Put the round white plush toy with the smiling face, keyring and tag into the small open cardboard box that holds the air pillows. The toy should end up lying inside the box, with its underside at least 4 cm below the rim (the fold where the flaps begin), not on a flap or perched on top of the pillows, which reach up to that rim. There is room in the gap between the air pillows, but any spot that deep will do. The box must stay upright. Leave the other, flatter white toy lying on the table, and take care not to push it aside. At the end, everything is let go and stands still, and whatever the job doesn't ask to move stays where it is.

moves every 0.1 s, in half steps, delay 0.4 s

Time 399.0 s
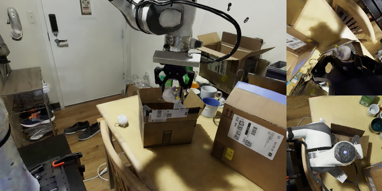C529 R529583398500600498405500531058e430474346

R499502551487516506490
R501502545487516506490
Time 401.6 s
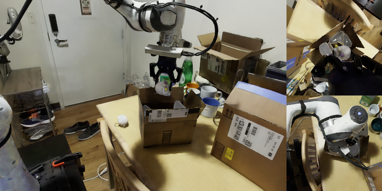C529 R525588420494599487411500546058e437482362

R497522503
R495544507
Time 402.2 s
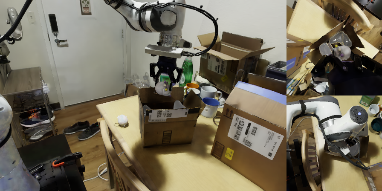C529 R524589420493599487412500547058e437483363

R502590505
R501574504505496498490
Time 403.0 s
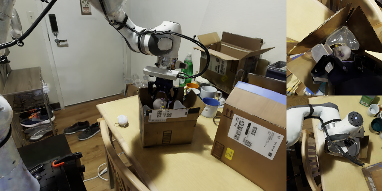C529 R524613421493599485412501547058e442490371

R502562501506496500490
R504556501506494500490
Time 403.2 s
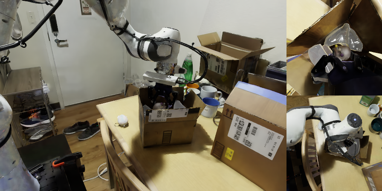C529 R524618421493599485412501547058e443492372

R506550502507494498490
R505544504507494498490
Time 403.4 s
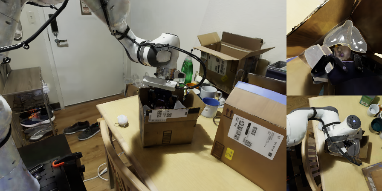C529 R524624421493599485412501548058e444494374

R505538504507496498490
R503532503506496500490
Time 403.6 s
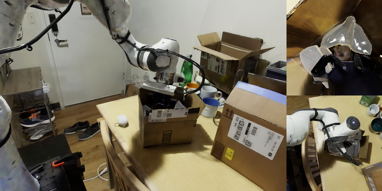C529 R523627421493599485412501548058e446496375

R505530504506496500490
R505522504506494500490
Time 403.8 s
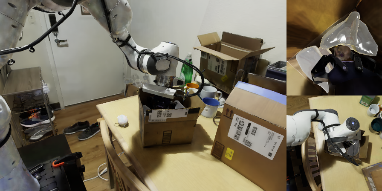C529 R523631421493599485412501548058e446497376

R507522505507494498490
R506524506507494498490
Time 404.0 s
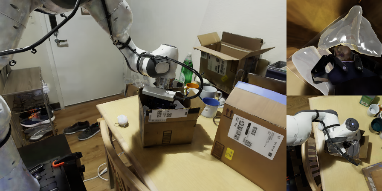C529 R523633421493599485412501548058e447498377

R506524506507496498490
R507520505506496500490
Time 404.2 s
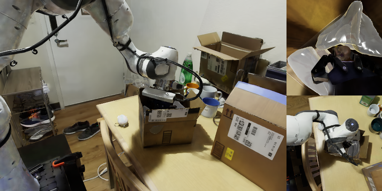C529 R523634420493599485412501548058e447499377

R507514505506496500490
R507510505506496500490
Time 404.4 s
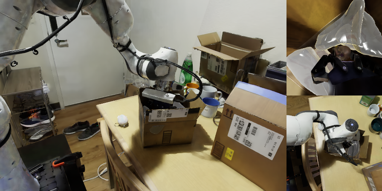C529 R523635420493599485412501548058e448499377

R508508507507494498490
R506508506507494498490
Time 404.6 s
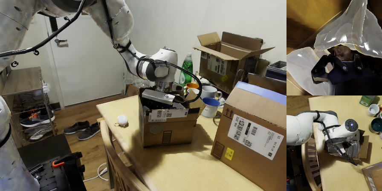C529 R523636420493599485412501548058e448500378

R505506504504496499490
R503504499
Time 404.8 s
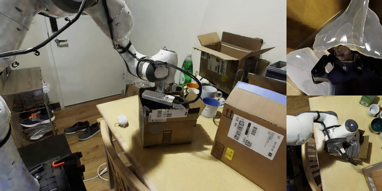C529 R523637420493599485412501548058e448500378

hold
hold
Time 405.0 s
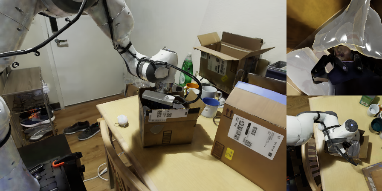C529 R524637421493599486412501547058e449500377

hold
R498500499500500500514
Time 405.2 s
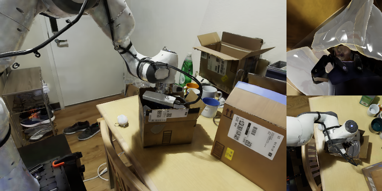C529 R524638421493599487411500546058e449500377

R498500499500500500511
R498500499500500500511
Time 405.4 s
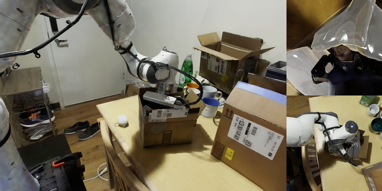C529 R524638421493599487411500546058e449500377

R499500497500500500506
hold
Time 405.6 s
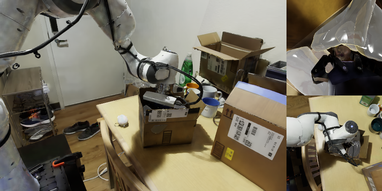C529 R524638421493599487411500546058e449500377

hold
hold
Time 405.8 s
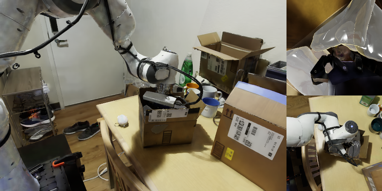C529 R524638421493599487411500546069e449500377

hold
hold
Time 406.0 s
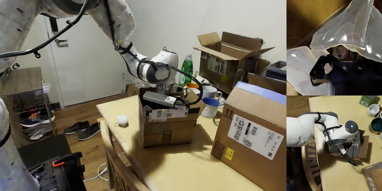C529 R524638421493599487411500546069e449500377

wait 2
R500472500
R500448500
R498404499
R497368497
R491342490
R488330487
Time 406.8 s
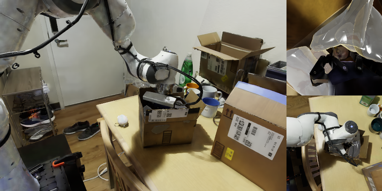C529 R524637421494599488411500546069e449499376

R486332486495500502517
R486336486493502502517
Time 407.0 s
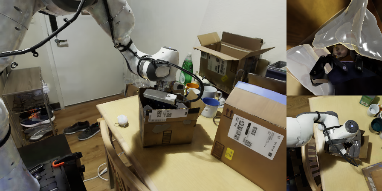C529 R525631423494599489411500546069e448497374

R487358489493502502514
R489378490492504499505
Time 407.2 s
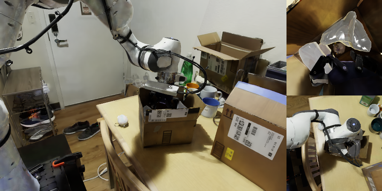C529 R526619423494599490411499545069e445492371

R491422490492504499500
R493456491492504499500
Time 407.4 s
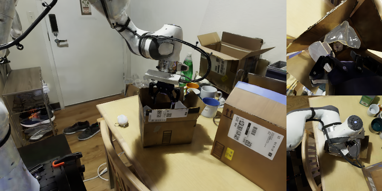C529 R525607422494599491410498544080e442487366

R493482491489506500500
R495492490489506500500
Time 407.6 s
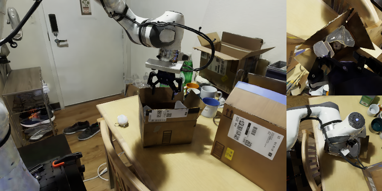C529 R525597422493599491410498544085e440484363

R496492492490506498500
R496492492490504498500
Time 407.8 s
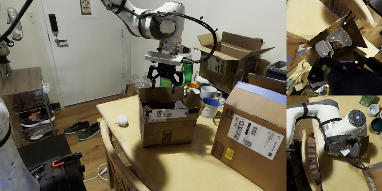C529 R525593422494599492410498544085e439483362

R498492495492504499500
R500492500
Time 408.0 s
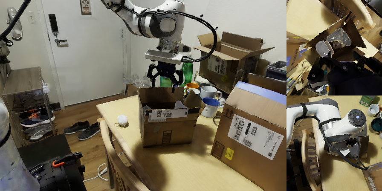C529 R524593422493599491410498544085e438483361

R504494501
R504498499
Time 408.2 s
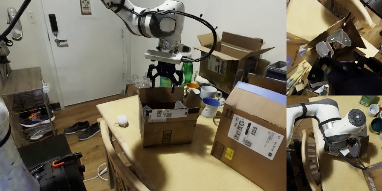C529 R524592421494599489411499545085e438483362

R504502499
R503504499
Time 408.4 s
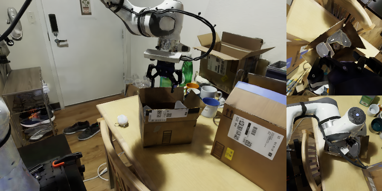C529 R523592421493599487411500545085e438482362

R502504501
R501504503
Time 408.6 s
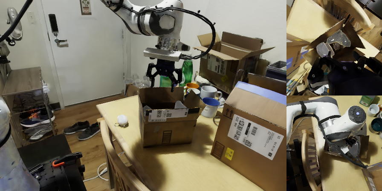C529 R524591421494599487411500546085e438482362

hold
hold
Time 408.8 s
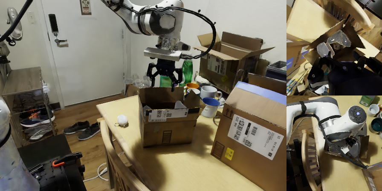C529 R524591421494599487411500546085e438483362

hold
hold
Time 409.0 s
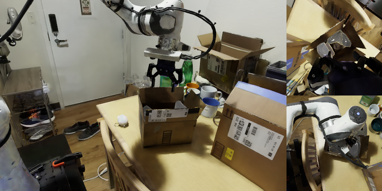C529 R524591421494599487411500546085e438483362

hold
hold
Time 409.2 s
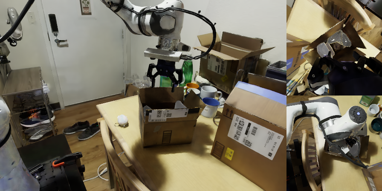C529 R524592421494599487411500546085e438483362

hold
hold
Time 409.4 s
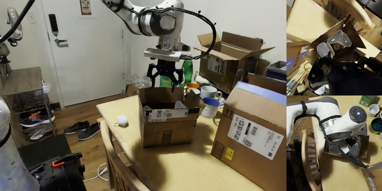C529 R524591421494599487411500546085e438483362

hold
hold
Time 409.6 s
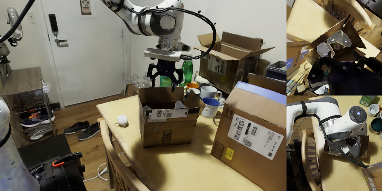C529 R524591421494599487411500546085e438483362

hold
hold
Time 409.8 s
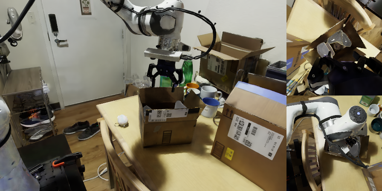C529 R524591421494599487411500546085e438483362

hold
hold
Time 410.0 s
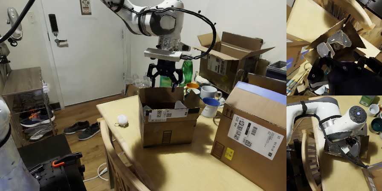C529 R524591421494599487411500546085e438483362

hold
hold
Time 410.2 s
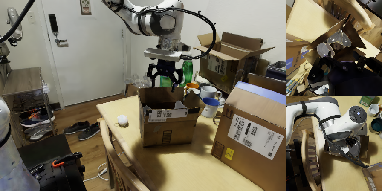C529 R524591421494599487411500546085e438483362

done
